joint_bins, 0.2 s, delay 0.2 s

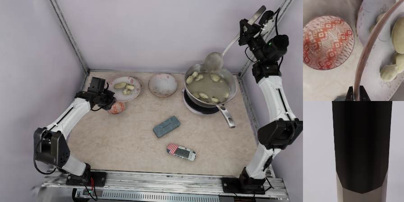R joints 1 113 121 12 -22 12, 576 -320 529, 86 40 31, 44 -90 -6, 9. L joints -12 90 72 -38 10 -79, 390 287 163, 49 -28 -82, 74 -35 57, 5. Camera -127 42 965, 54 4 -84, 5 -100 -1

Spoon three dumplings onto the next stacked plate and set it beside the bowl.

128 128 128 128 128 128 0 135 129 124 132 121 119 0
